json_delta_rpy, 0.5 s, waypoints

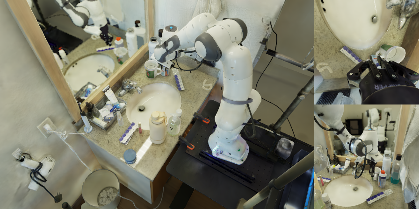R 545 -257 131, 13 -4 -99, 99 4 12, 27. Camera -1 673 1193, 32 -50 -81, -84 -54 0

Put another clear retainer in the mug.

{"arm": {"position": {"x": -174.7, "y": -91.6, "z": -42.4}, "rotation": {"roll": -5.5, "pitch": 4.4, "yaw": 3.8}}}
